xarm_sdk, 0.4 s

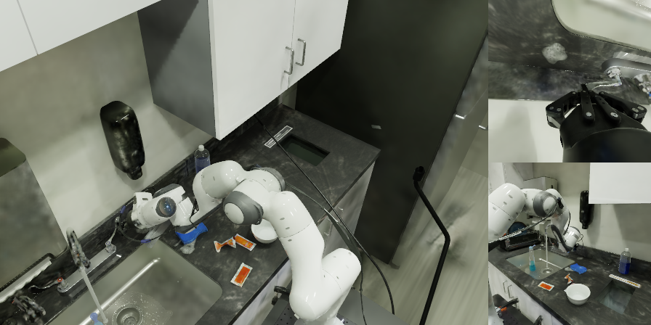R 797 92 78, 70 9 -71, -13 99 0, 0. Camera -178 678 1419, 41 -59 -70, -82 -57 0
arm.set_servo_cartesian([797.0, 91.7, 77.9, 180.0, 45.0, -172.6])
arm.set_gripper_position(5)

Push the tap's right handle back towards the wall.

arm.set_servo_cartesian([774.5, 87.4, 82.4, 180.4, 43.1, -175.3])
arm.set_gripper_position(388)
